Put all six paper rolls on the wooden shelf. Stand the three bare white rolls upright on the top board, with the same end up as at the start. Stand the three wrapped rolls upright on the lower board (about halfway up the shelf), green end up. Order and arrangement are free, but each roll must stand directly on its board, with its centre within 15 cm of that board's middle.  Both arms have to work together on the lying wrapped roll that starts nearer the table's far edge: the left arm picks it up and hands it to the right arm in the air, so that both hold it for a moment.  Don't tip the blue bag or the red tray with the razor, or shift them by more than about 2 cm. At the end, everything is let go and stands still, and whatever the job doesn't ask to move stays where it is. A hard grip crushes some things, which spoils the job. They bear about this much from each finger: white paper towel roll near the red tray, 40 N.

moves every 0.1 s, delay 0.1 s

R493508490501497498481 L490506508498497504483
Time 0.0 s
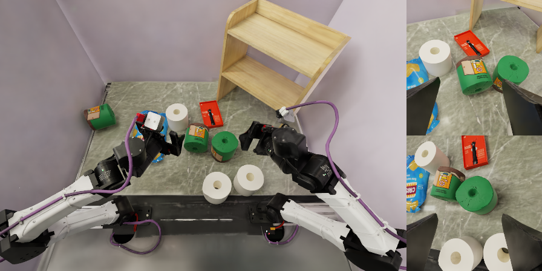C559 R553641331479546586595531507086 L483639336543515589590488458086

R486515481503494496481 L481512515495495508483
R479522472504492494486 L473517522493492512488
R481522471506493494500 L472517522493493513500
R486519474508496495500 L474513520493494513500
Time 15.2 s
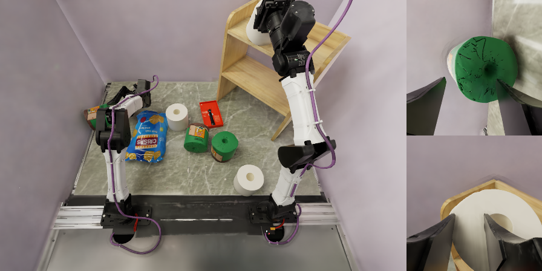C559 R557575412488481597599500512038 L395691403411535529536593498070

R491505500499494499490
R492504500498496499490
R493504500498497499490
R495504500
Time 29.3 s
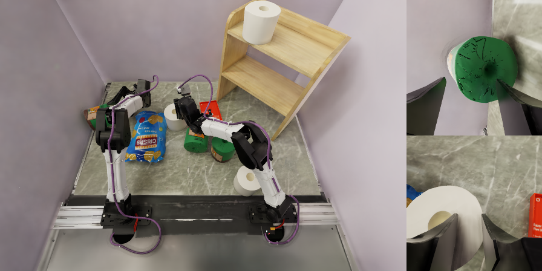C559 R482687401466539586593501536031 L395691403411535529536593498070

R519448499498500496490
R520440499
R516443499
R510445500505501502490
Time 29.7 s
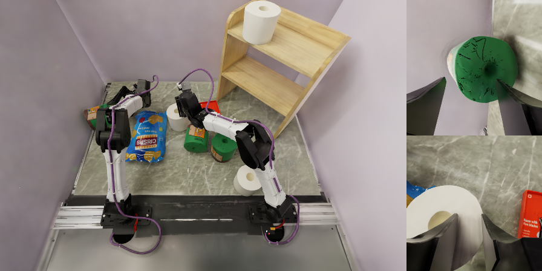C559 R486685401468548582593498537031 L395691403411535529536593498070

R505446500507501505490
R503446501508502506490
R502446502508502506490
R502445502509502506490
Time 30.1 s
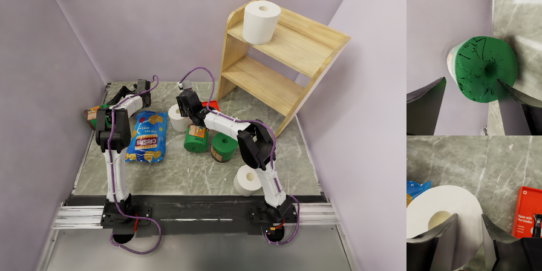C559 R488685401469551580593496538031 L395691403411535529536593498070

R502446503509502507490
R500450505509502507490
R499460505508502506490
R499476505505502504490
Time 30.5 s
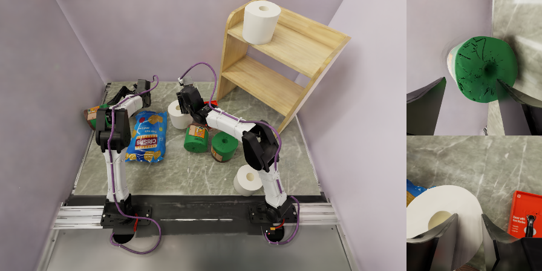C559 R488673401468545583593498537031 L395691403411535529536593498070

R500495503502501502490
R500507503
R499509502
R498509501
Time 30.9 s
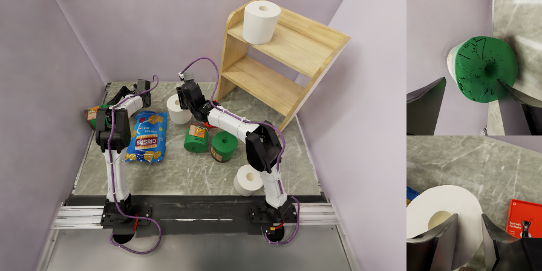C559 R488669401467542585593499536031 L395691403411535529536593498070

R499510500
R499511500
R500511500
R500512499
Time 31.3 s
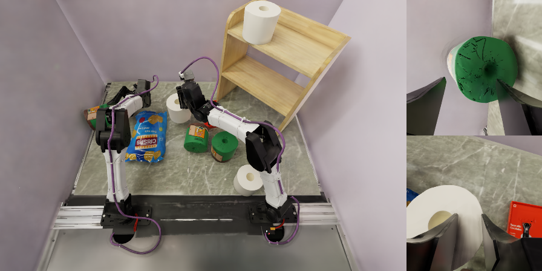C559 R488668402467541585593499536031 L395691403411535529536593498070

R500512499
R500512499
R500511499
R500509499
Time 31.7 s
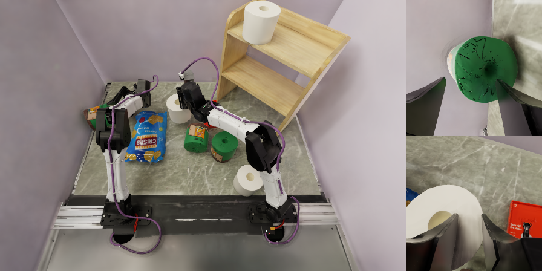C559 R488669402467541585593499536031 L395691403411535529536593498070

R500507499
R499503500
hold
hold
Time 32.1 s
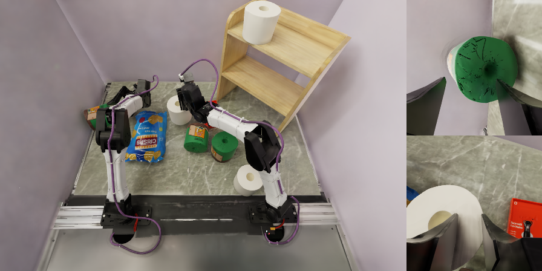C559 R488671401468543584593498536031 L395691403411535529536593498070

hold
R499498500
R499498500
R499498500
R499498500
R499498500
hold
R499498500
R507486495501501500490
R514474489502502500490
R525455482502503501490
R535437474503504501490
R531438478504504502490
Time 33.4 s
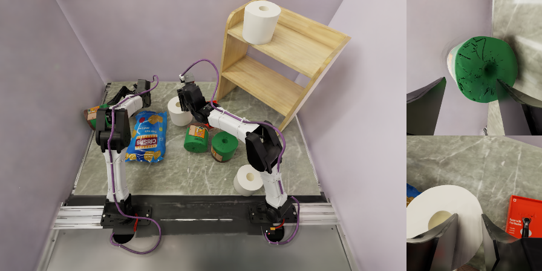C559 R491669398468544584593498537031 L395691403411535529536593498070

R534431478506506502490
R537438476505506501490
R543444472502507498490
R547441469501507498490
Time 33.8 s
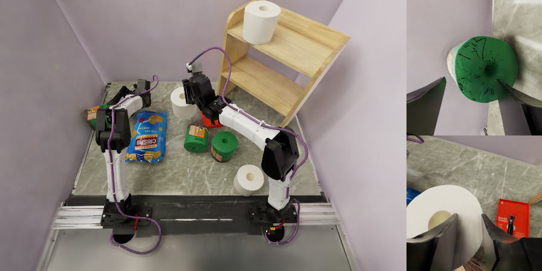C559 R498648393468537587594499534031 L395691403411535529536593498070

R549436468502508498490
R549432468503508499490
R548428469504508500490
R537445476503506500490
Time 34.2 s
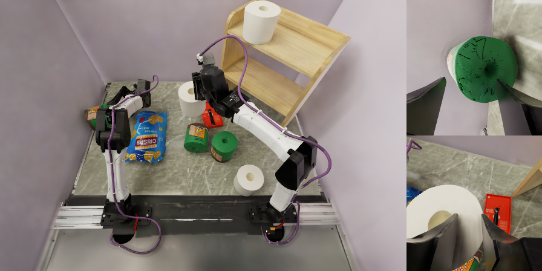C559 R507634386472537589595498531031 L395691403411535529536593498070

R538446476503507500490
R540448474502507499490
R545443472502507498490
R552434471504508499490
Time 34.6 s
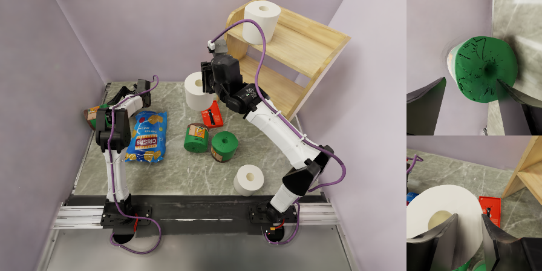C559 R515617380475534591596499527031 L395691403411535529536593498070

R545447475504507499490
R547450476504507499490
R551456479503507498490
R557453483504508497490
